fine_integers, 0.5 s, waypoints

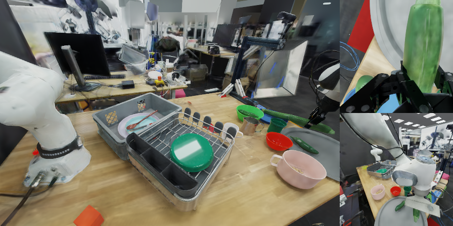R 534 -317 77, 12 8 -99, -53 85 0, 40. Camera 193 573 520, 80 -25 -55, -28 -96 2
53444,-31737,7716,-8305,28859,591,3977

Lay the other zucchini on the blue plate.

66297,-27697,7987,-6363,30122,252,3977
